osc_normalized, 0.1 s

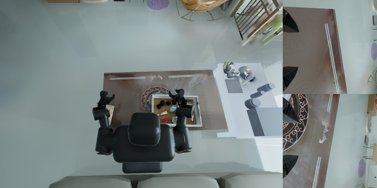R 470 -327 195, 79 23 -58, 26 -97 -2, 65. L 460 317 172, 75 -22 -63, -26 -97 2, 68. Camera 7 22 1412, 34 -2 -94, -2 -100 1

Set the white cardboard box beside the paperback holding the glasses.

[-0.066, -0.098, 0.019, -0.013, 0.027, -0.022, -0.35, -0.048, -0.119, 0.023, 0.021, 0.034, 0.017, -0.34]
